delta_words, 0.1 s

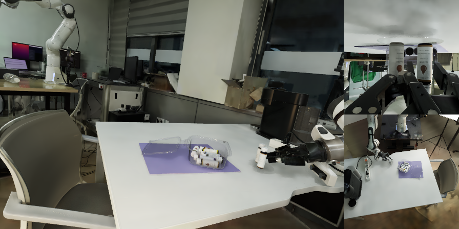R 389 245 661, -92 35 17, -19 0 -98, 34. Camera 302, 3 20 98, 99 -13 0

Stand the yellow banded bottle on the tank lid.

R right 20 up 39 near 7 tipnear 1 tipright 5 close 1
